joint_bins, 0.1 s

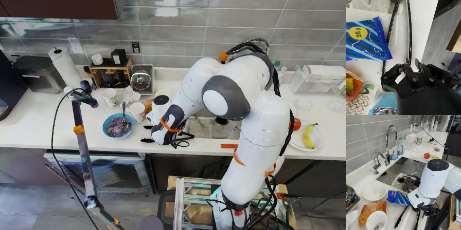R joints 44 13 7 -148 -4 162 -44, 275 348 197, 0 1 -100, -99 -13 0, 30. Camera -267 249 1131, 62 5 -78, 8 -100 0

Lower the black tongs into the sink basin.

128 128 128 128 128 128 128 86
